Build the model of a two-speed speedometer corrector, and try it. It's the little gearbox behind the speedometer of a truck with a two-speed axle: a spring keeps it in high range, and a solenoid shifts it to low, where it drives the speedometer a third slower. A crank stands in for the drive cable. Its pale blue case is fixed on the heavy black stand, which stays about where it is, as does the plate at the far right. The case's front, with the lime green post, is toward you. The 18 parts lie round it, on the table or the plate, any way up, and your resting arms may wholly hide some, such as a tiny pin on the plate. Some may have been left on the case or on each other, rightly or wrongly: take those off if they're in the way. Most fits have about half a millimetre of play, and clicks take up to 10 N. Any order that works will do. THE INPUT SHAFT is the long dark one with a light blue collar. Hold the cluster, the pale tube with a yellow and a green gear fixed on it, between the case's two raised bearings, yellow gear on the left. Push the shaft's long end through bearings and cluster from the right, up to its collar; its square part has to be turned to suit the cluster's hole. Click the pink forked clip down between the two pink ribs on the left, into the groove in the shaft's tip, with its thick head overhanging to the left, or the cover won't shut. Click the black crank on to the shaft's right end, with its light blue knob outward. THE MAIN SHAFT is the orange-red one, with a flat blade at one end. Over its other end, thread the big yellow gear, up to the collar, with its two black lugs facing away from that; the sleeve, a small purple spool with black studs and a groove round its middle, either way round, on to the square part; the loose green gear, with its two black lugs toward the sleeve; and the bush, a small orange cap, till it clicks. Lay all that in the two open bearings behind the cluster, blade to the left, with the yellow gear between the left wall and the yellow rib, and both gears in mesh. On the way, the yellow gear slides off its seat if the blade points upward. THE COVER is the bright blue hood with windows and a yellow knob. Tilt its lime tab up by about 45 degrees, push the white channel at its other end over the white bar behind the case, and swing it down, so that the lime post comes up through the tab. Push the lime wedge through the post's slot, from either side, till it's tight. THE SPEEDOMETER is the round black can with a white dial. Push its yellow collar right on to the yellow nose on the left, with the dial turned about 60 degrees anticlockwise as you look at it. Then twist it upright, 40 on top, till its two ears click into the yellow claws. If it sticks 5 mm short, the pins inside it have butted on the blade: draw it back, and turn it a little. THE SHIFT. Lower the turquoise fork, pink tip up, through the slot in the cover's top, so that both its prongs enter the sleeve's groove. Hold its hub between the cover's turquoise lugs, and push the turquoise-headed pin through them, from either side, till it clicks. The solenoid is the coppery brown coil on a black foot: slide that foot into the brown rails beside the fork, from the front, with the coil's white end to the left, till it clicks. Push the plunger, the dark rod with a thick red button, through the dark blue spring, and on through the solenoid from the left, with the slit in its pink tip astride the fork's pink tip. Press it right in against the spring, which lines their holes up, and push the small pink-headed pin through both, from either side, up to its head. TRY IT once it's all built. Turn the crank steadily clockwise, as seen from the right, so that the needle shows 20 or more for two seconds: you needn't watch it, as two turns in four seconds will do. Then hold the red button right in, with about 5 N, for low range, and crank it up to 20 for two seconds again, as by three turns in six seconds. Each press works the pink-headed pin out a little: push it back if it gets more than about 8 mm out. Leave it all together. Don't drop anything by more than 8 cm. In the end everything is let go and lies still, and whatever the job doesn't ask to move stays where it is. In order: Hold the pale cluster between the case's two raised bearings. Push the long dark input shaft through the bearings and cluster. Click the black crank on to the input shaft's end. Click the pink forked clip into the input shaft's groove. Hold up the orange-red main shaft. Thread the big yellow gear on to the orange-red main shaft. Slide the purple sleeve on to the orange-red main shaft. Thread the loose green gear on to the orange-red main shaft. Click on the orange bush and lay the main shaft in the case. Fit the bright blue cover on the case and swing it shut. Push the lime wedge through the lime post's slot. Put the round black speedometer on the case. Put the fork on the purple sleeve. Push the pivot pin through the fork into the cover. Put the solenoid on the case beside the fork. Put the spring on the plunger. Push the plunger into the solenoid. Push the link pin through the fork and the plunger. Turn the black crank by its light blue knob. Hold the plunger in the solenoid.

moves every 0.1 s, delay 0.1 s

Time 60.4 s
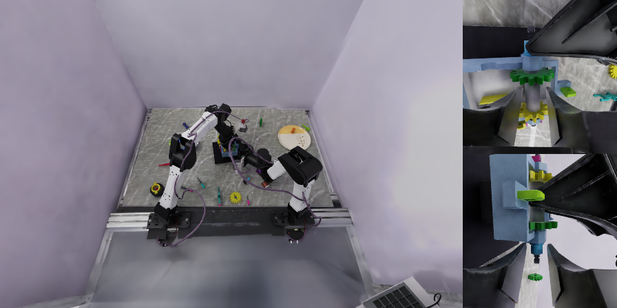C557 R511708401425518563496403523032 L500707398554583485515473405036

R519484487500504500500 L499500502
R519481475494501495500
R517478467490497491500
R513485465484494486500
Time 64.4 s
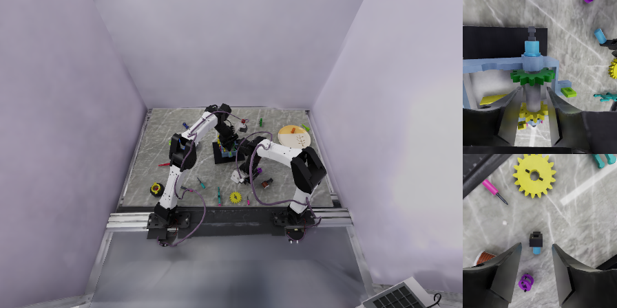C557 R521717351472588462418499557046 L501707398554583485515473405036

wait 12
R500500503501501500500
R500501504501502500500
R500505504
R499509503
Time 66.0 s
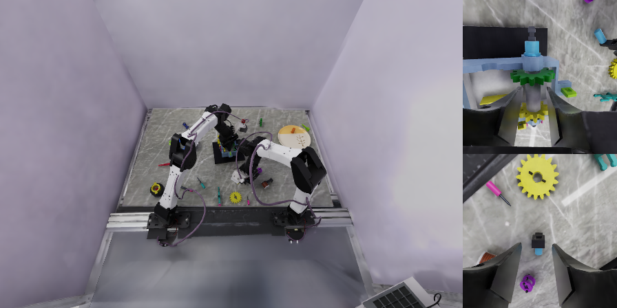C557 R521717350472588461418499557046 L501707398554583485515473405036

R499511502
R498512502
R498510502
R498510502
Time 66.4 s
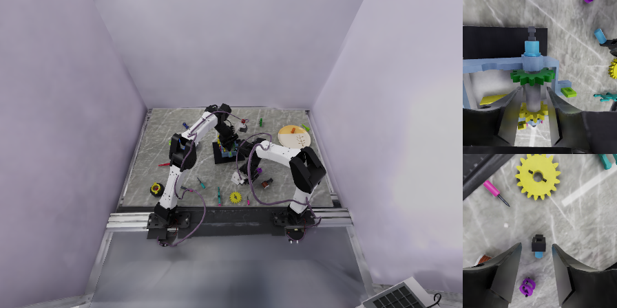C557 R521720350472588461418499557046 L501707398554583485515473405036

R498510503
R498508503
R498506503
R498504503
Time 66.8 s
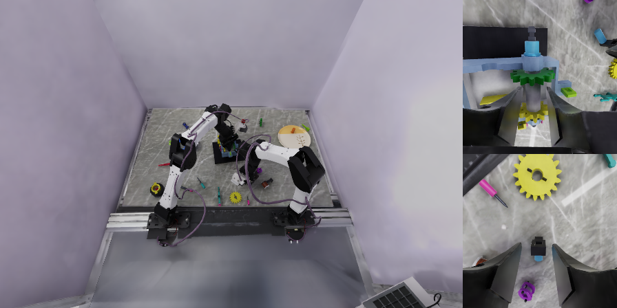C557 R521722350472588462418499557046 L501707398554583485515473405036

R499502502
R500502502
R500502501
R500502501
